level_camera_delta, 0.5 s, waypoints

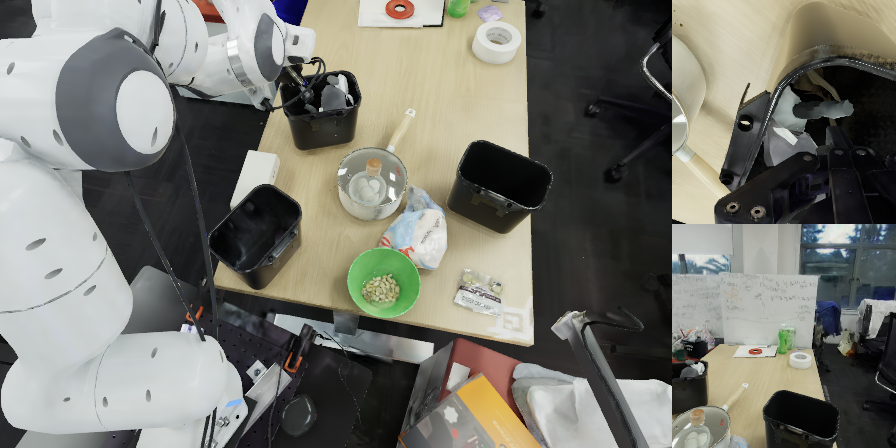R -75 724 693, 30 94 17, -52 1 85, 0. Camera 885, -1 90 44, 100 1 0

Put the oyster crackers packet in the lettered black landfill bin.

R489462489500499500499
